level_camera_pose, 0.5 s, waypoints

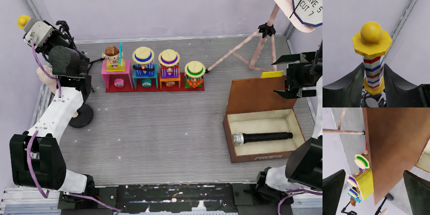R 361 709 504, -8 82 56, 7 57 -82, 86. L -393 531 571, -78 -31 54, 62 -38 69, 27. Camera 957, -3 87 49, 100 4 0
R590677376492582556507557418086 L402633393422469554562462569027

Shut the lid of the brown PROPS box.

R589680376489583554507555417087 L402633393421469554562462569000
